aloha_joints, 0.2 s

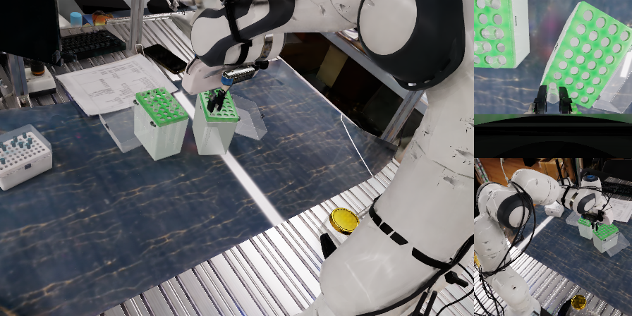R joints -4 10 -3 -125 0 136 33, 551 -73 167, 0 0 -100, 8 -100 0, 14. Camera -51 442 774, 49 -53 -69, -55 -80 23
[-0.071, 0.180, -0.056, -2.190, -0.006, 2.381, 0.574, 0.17]

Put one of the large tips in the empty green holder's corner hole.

[-0.074, 0.190, -0.056, -2.201, -0.001, 2.402, 0.567, 0.10]
